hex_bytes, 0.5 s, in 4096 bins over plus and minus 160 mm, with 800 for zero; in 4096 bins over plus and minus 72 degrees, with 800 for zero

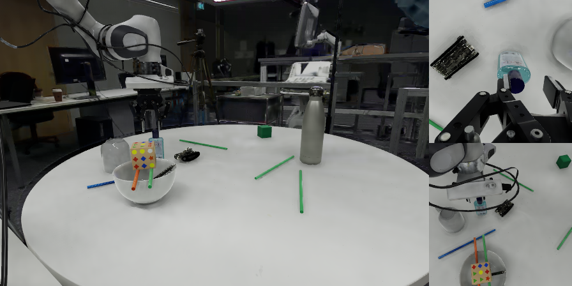R -217 202 881, -2 100 0, -99 -2 -17, 46. Camera 326, -1 28 96, 100 2 0

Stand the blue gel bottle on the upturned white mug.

8048088058008008007AF
